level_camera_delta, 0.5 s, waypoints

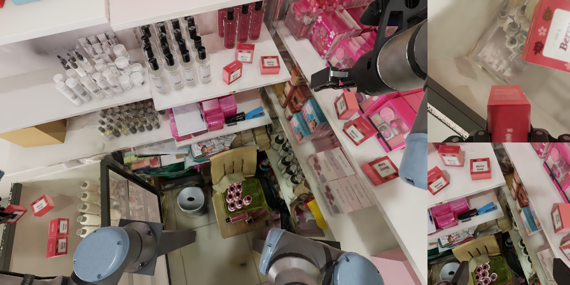R 254 356 288, 3 88 48, 100 1 -7, 88. L -954 884 69, 0 100 0, 82 0 -58, 32. Camera 937, -4 91 41, 100 5 0

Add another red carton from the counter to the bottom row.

R473610637500500500500 L584474395497462502468
